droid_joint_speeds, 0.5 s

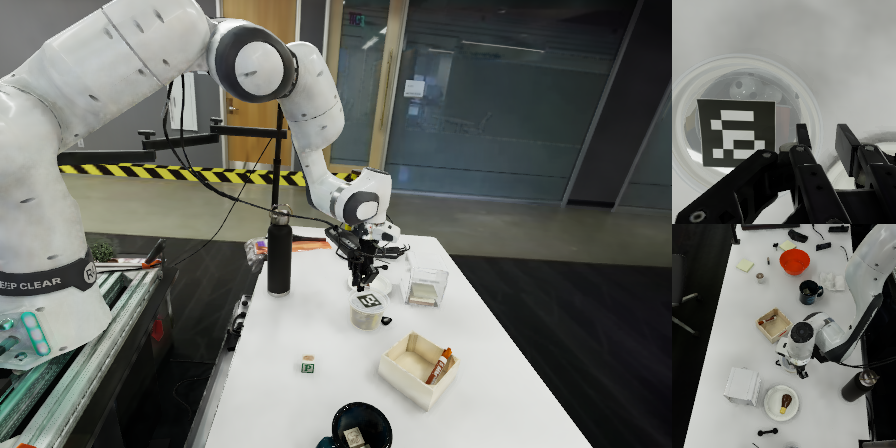R joints 14 54 10 -95 -15 148 14, 601 268 87, -1 1 -100, -32 95 1, 26. Camera 348 -519 615, 19 90 -38, 98 -16 10

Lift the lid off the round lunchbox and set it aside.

[0.01, -0.02, -0.01, -0.03, 0.01, 0.02, -0.01, 0.71]
